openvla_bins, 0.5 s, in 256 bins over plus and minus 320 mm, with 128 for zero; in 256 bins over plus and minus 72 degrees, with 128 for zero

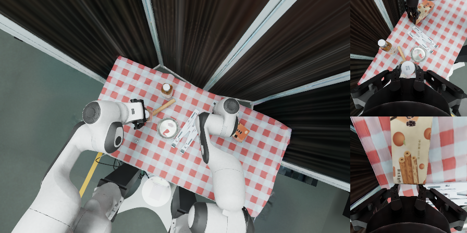R 241 -27 1101, 1 5 100, -62 78 -4, 49. L -148 -10 871, 33 0 94, 13 99 -5, 38. Camera 1143, 0 -5 -100

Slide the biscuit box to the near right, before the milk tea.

139 137 127 128 128 128 147 128 128 128 128 128 128 0
